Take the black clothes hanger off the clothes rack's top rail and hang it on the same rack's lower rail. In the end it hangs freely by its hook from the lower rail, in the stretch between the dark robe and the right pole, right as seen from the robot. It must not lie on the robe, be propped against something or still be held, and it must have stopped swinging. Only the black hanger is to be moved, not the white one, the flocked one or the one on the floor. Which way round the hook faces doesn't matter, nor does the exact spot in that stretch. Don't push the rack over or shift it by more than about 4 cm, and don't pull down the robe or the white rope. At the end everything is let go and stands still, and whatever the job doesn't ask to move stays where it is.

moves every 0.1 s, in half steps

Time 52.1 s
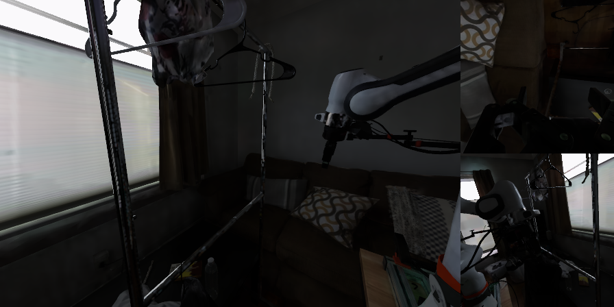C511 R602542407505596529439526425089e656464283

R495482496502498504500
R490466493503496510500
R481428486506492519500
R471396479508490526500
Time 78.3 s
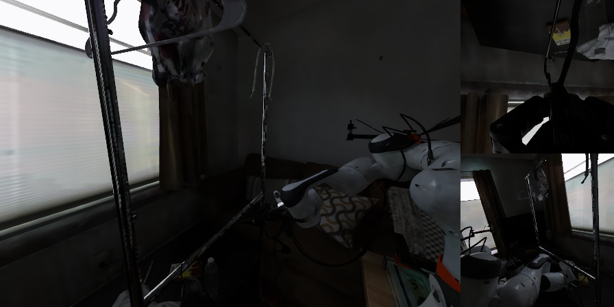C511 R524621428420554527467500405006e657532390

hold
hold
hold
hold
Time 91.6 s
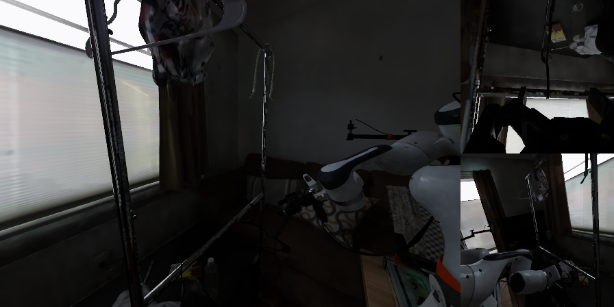C511 R554597418421555527468500405089e685506365

hold
hold
hold
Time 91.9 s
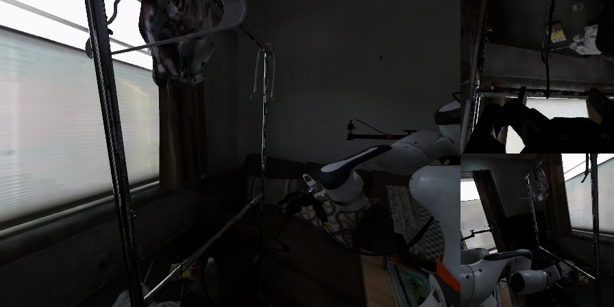C511 R554597418421555527468500405089e685506365

hold
hold
hold
hold
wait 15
done
